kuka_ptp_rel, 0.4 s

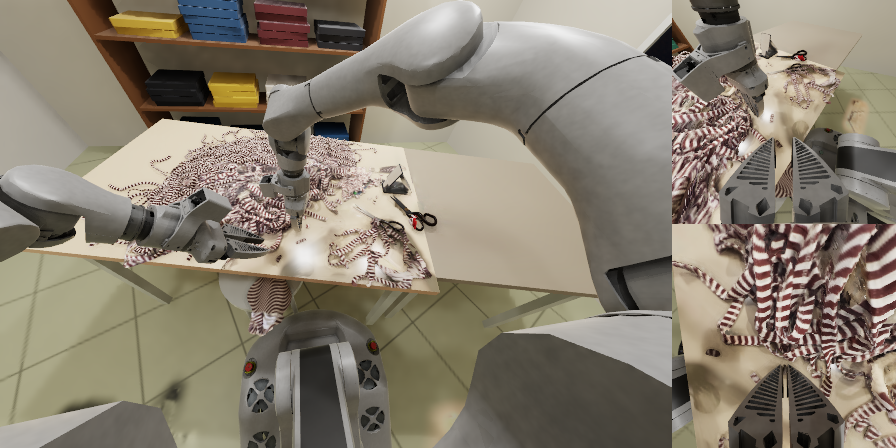R joints 51 5 -128 -66 90 -58 25, 499 27 14, 0 0 -100, 96 -27 0, 7. L joints 72 66 -20 -146 -42 60 -43, 359 123 125, 26 -59 -77, -91 -40 0, 30. Base. Head -10 51. Camera 47 13 592, 61 -16 -77, -15 -98 9

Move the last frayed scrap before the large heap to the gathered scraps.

R: PTP_REL {A1 0.86, A2 -0.18, A3 0.24, A4 -0.43, A5 0.62, A6 -0.73, A7 -0.22}
R: GRIP(3.3)
L: GRIP(29.9)
